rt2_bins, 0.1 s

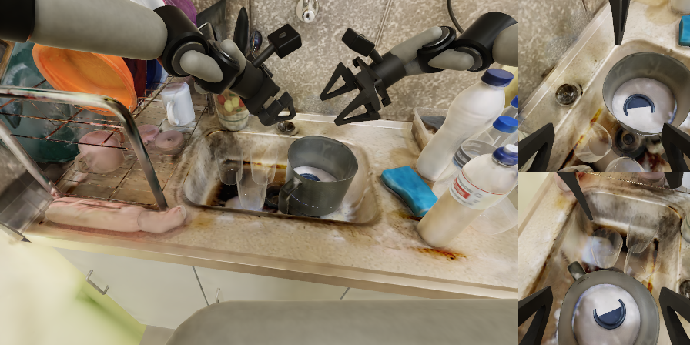R 524 -99 184, -10 78 -62, 99 13 1, 89. L 534 10 192, 44 -64 -63, -88 -43 -18, 89. Base. Camera 65 60 462, 70 -2 -72, -1 -100 1

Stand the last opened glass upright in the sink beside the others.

1 128 128 128 128 128 128 1 128 128 128 128 128 128 1 128 128 128
